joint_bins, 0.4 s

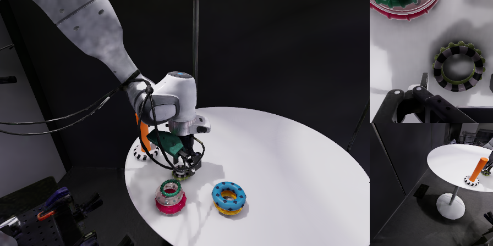R joints -1 26 -9 -126 10 153 -18, 544 -106 18, 1 0 -100, 0 100 0, 81. Camera 190 -492 494, 60 64 -48, 72 -69 -2

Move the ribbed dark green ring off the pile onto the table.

123 97 119 102 121 123 119 233
